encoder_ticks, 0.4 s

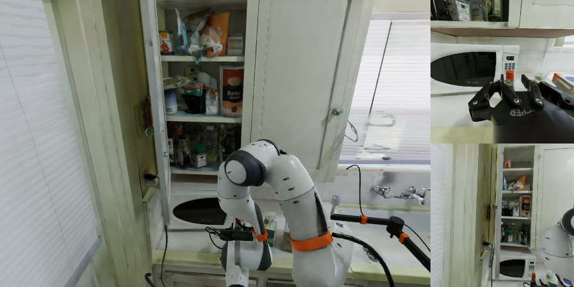R joints 14 34 4 -152 -123 86 3, 470 -81 176, 78 -63 -3, -63 -78 0, 52. Camera -240 526 978, 77 -52 -37, -55 -83 0
2207,2431,2093,315,648,3026,2086,52

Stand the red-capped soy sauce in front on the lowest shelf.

2161,2456,2039,385,553,3077,2069,52
